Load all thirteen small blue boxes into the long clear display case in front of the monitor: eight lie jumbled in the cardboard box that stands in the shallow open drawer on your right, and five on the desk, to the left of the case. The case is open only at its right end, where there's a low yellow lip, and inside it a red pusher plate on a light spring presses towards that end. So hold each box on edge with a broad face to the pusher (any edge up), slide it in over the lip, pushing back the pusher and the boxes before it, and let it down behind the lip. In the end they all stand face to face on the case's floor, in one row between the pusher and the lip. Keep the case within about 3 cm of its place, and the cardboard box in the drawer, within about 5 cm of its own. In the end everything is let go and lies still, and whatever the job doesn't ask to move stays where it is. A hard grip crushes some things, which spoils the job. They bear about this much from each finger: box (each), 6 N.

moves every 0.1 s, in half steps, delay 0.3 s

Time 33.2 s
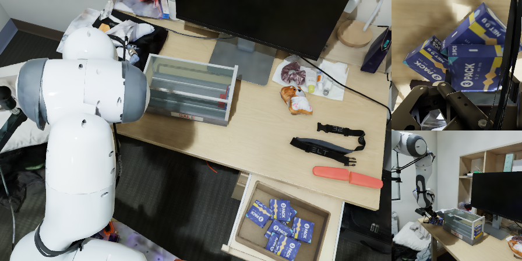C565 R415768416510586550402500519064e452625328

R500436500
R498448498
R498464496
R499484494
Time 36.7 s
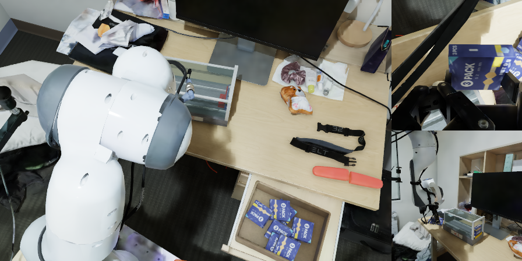C565 R450754386491595531419475552064e473607305

R558482477492514517500
R570484478492518521500
R574486482494520526500
R577486487494522528500
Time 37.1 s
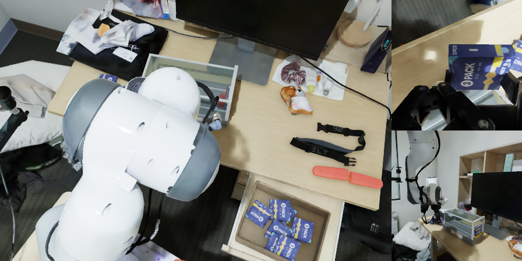C565 R457750381486595529424471558064e484606295

R577486491493522530500
R571486496493522530500
R576484503495522530500
R582484507495524530500
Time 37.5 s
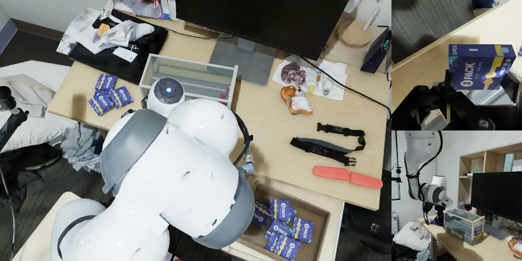C565 R471749375479595523435468569064e498609280

R580484509496522528500
R586486509493524530500
R589486510493524530500
R585486511494524528500
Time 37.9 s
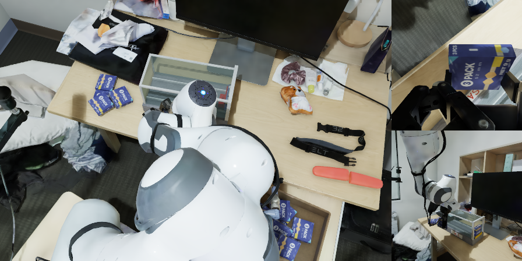C565 R483748371469593521447465577064e507615268

R591486510494524528500
R596488508494526528500e542564457
R592490508494524526500e539560465
R596492508492524525500
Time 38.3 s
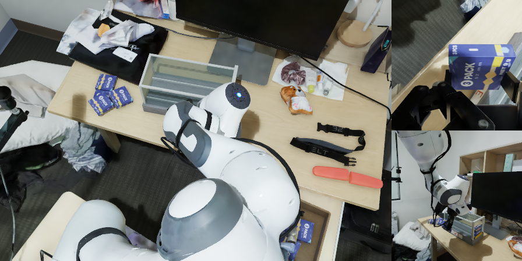C565 R494746369460590519460464584064e513621260

R598494508492526527500
R596496508492524525500
R602500509490526525500
R606506509490526527500
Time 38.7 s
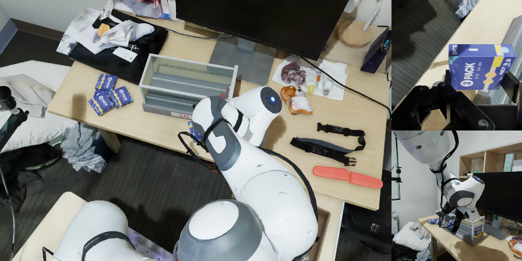C565 R507745367451585519473465590064e517627255

R601508511490526525500
R605512519488526525500
R606516525486526525500
R600518529486524525500
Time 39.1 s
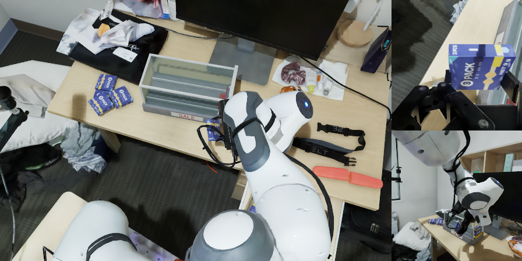C565 R520743366443579521488467594064e520633254

R599522541484526525500
R598526551482528527500
R592528554482526525500
R582534569480528524500
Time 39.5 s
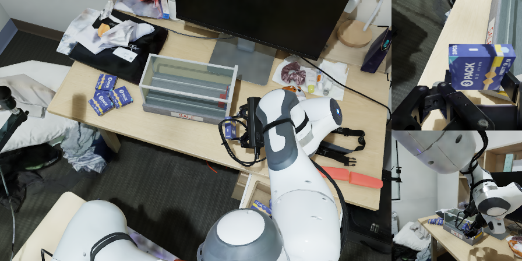C565 R532742368436573523501470595064e523641258

R575538581480528526500
R565540580480528524500
R557548585480528524500
R551554589478528526500
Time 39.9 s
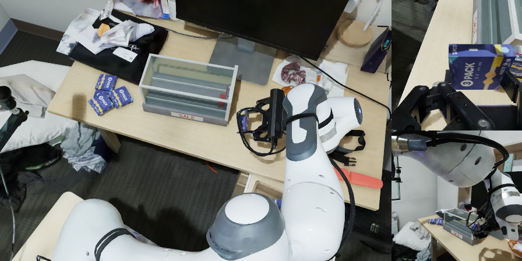C565 R542743376430566526514476596064e526651267

R547554582478528524500
R529560585478530524500
R513562581480532522500
R502560572480532520500
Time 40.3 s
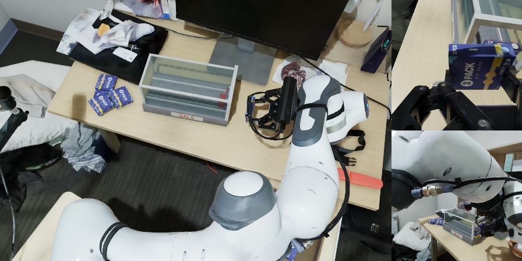C565 R547746388425559530526485595064e525664281

R502554552481528516500
R495544534483518511500
R492536523485512507500
R488530517488508503500
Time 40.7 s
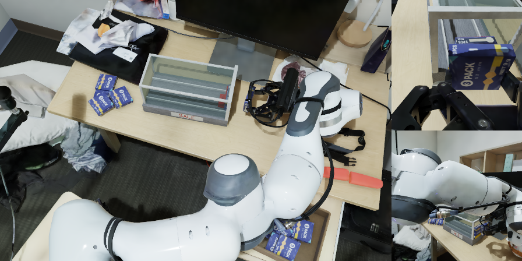C565 R546751399422552535537492593064e522674292

R487528513488506501500e490498523
R489528511488506501500e490494521
R493532507488506499500
R498532504489504493500
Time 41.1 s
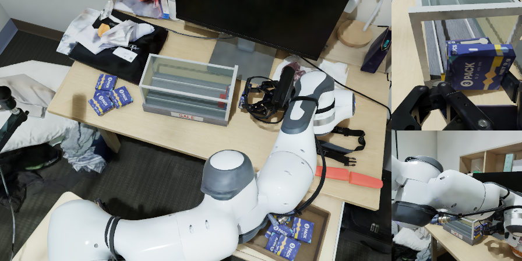C565 R542753403421549537540495592064e520678295

R502528504489502491500
R500528502489502491500
R504528500489502491500
R506528497489504491500
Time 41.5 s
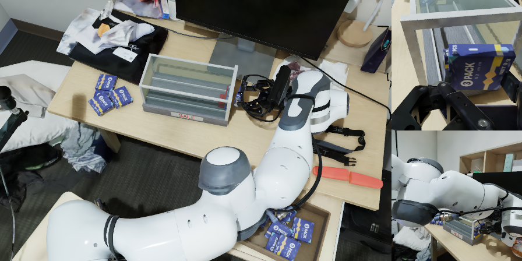C565 R539754405420547537540497591064e519678297

R510528495489504491500
R513526493489504491500e497486508
R513526493489504491500
R513526493489504491500
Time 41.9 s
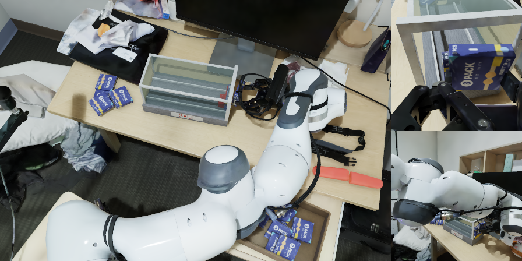C565 R538754406420547536540497592064e518678298

R508520495491502493500
R504512496494502495500
R502508498
hold
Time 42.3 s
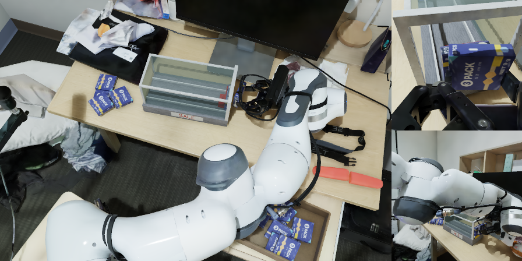C565 R539756406421550536541499591064e518677298

hold
hold
hold
hold
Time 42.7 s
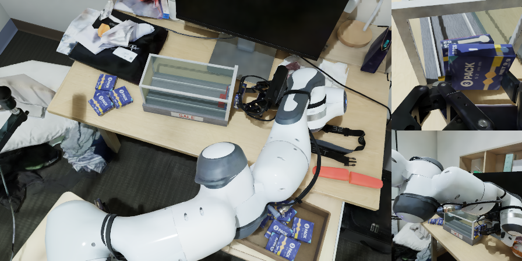C565 R539757405422552535541500591064e518676299

hold
R480500504500494504500
R461502509501488506500
R443502511501482506500
R437504513502480504500e479514534
R453504508502484502500
R460504503502482502500
R464502497504482502500
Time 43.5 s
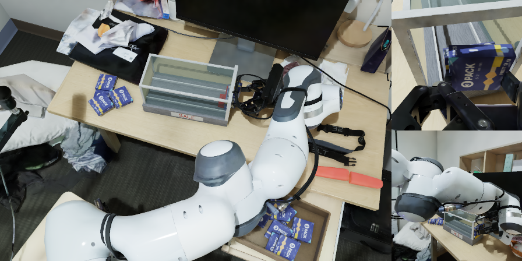C565 R533757407420551531537501593064e517676300

R472500496504484502500
R482506496504488500500
R492512495504490500500
R499518494504494500500
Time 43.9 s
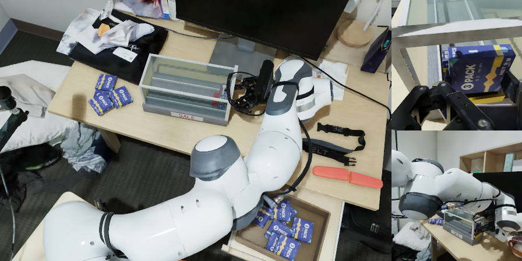C565 R527758408418550527532502595064e516676303

R501522494
R501526494504498502500
R502528496
R502528500e485524517
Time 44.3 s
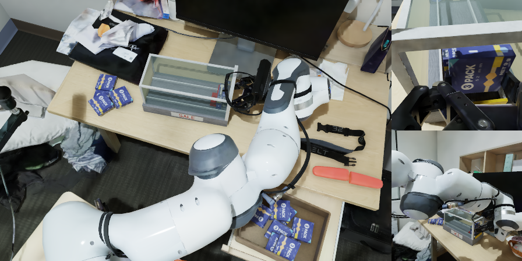C565 R527759408418551525530502595064e515677304

R502524502e485520517
R500518504e486518517
R496508504504496500500e489514513
R496504504504496500500e493512509
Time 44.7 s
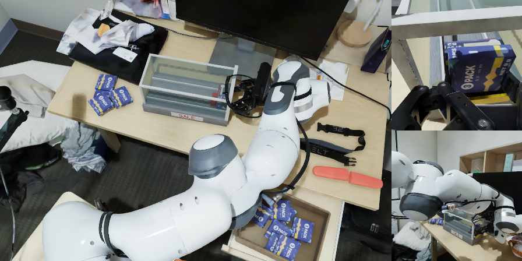C565 R528762407418550527532502595064e515678304

R496502502504496500500
R496502500504496500500
R496502500
hold
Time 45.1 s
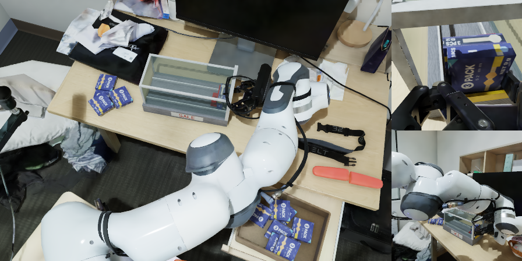C565 R527762407418550527532502595064e514678305

hold
hold
hold
hold
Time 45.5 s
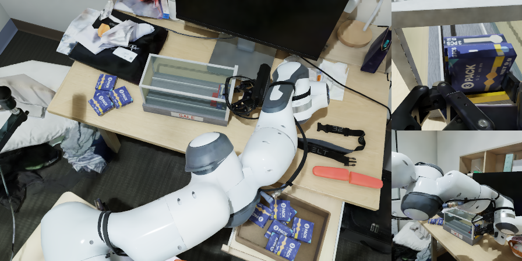C565 R527762407418550526530501595064e514679305

hold
hold
hold
hold
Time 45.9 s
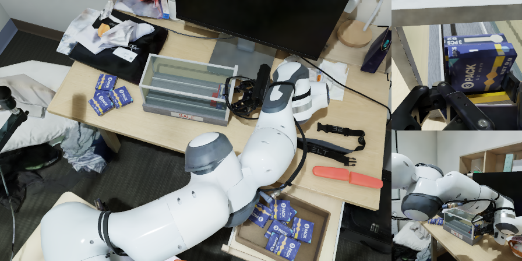C565 R527763407417550526530500595064e514679306

hold
R506500501500500500524
R512500499500500500524
R522496496500504500521
R531494493500508500511
R550484482500512500500
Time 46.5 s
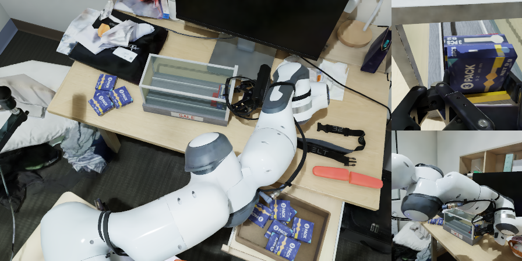C565 R527763407417550526530501595076e513680305

R567474472500514500500
R585448449501506492500
R594424430501496484500
R584396415502482474500
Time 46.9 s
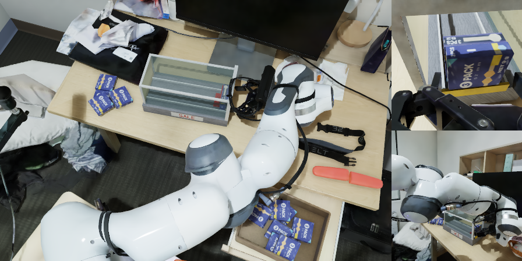C565 R532762406418550528533500594088e514680305

R571380402501472464500
R535368401500472458500
R501362398498474456500
R458366404498476454500
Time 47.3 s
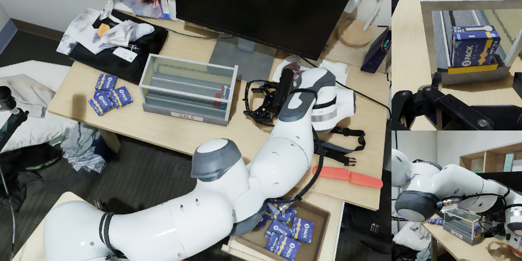C565 R545753399421553531533494594088e517674299

R412378400496476455500
R382444407488478471500
R367512418481480484500
R383556434483484492500
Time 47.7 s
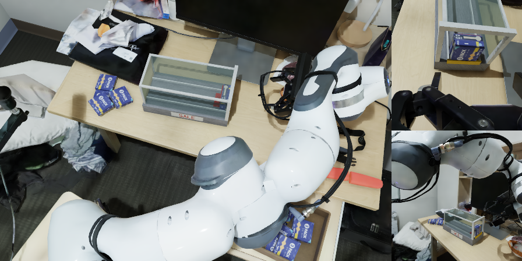C565 R558722392435569532523478595088e519648289

R408542454491490487500
R423506461498492478500
R419476463501492470500e423376461
R433466462499494470500
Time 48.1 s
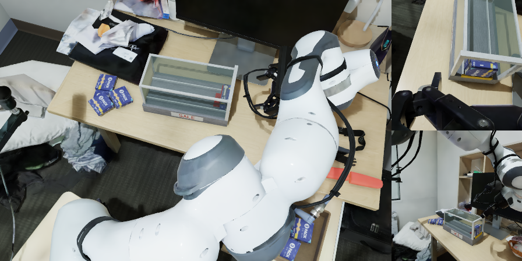C565 R541722386435572522514483598088e515629282

R425470463499494468500
R417478465499494468500
R406484468501494466500
R423492467501494470500
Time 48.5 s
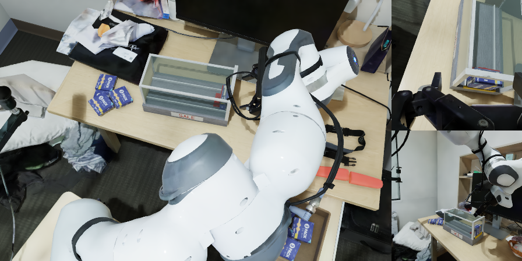C565 R532718385440577521508480598088e509620279

R423498465501494470500
R423500467501494468500
R414500472503494466500
R432502472501496470500
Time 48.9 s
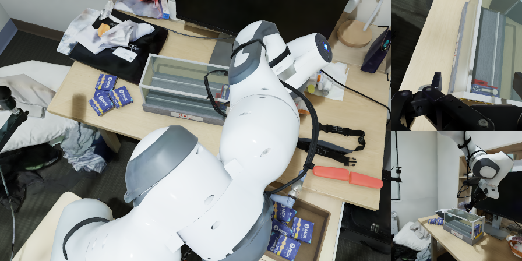C565 R519715386448583520502478597088e499609278

R430504470499496468500
R430508472501496466500
R422508475503494464500
R440510473501496468500
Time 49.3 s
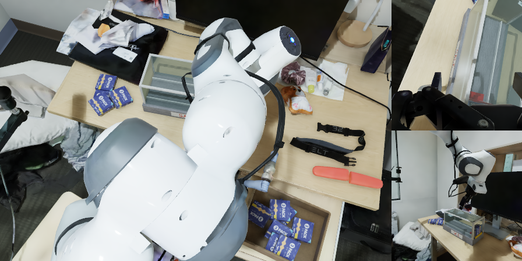C565 R506714386455587520496475597088e489601277

R442514473499496466500e381454504
R444516477499496464500
R433518482501494462500
R450520480501496466500
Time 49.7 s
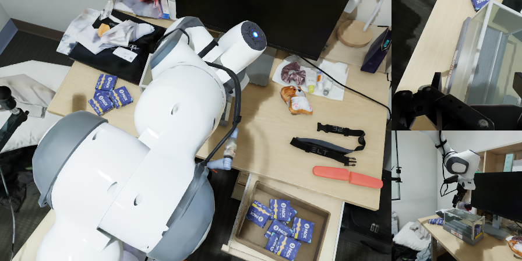C565 R493714388462590521491473596088e477595278

R451524482501494464500
R453528484501494462500
R445530491501494462500
R457526492501496466500
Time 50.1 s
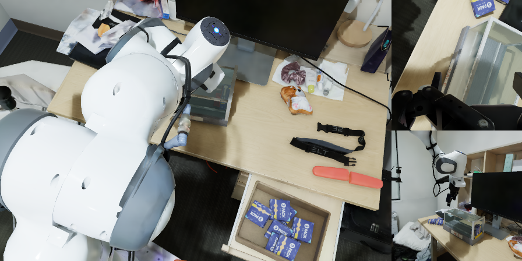C565 R480715389470593522485472595088e465592280

R454530498501496466500
R453534506503498466500
R441540513505496466500
R445534513506496476500
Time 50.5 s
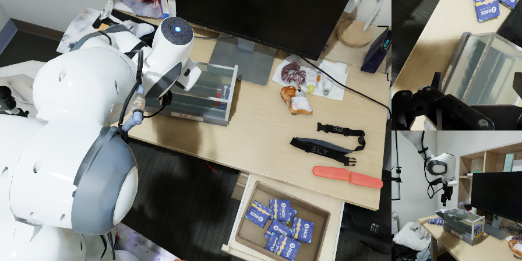C565 R471717390479595522478473594088e457591281

R438542521508494483500
R439548527510494481500
R431558534510494481500
R435548531509494487500
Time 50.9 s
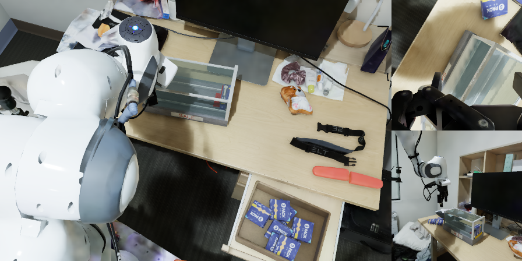C565 R462721392496597522470478593088e458592284

R437550537509494489500
R442552543509492485500
R438560547510492483500
R444552539507492487500
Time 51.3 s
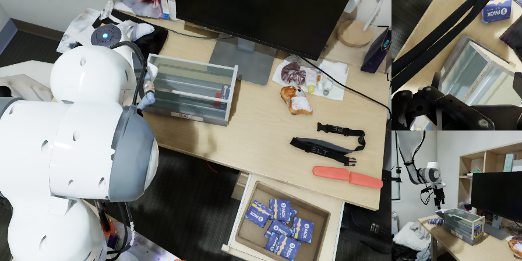C565 R454729395505597524465479591088e462595291

R447560538505492486500
R452564542506492482500
R450572546506492478500
R455560538505492484500
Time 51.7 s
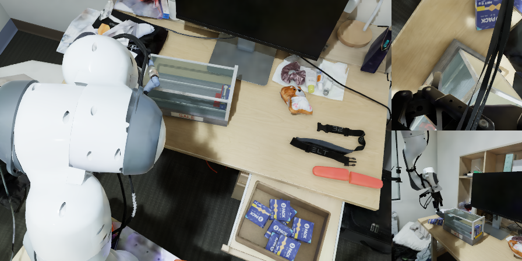C565 R446737400513595527460480589088e463600301

R453564538505492484500
R454568540506490482500
R454570542508490481500
R457564536505492484500
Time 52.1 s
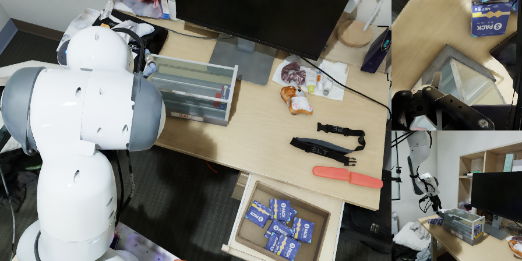C565 R441746406521593530455482588088e461607311

R459558533505494490500
R465548529505494494500
R472540524504494496500
R476534520504496496500
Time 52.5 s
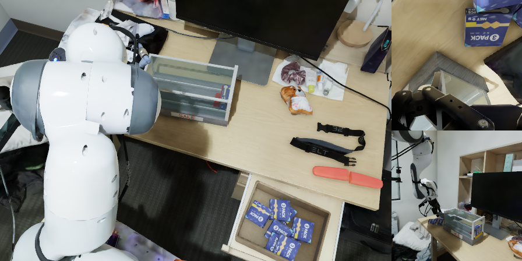C565 R437754410528591532451485586088e459613318

R477528514504496496500
R479522510
R479518508
R479516506
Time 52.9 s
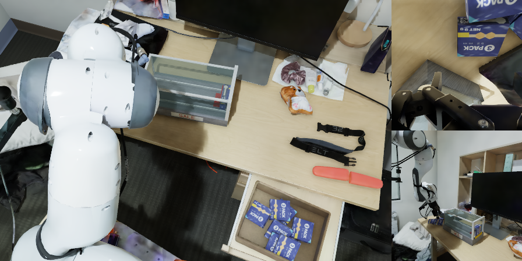C565 R434760414531589533450486585088e457619324

R479516506
R479518506
R480514504
R482510502
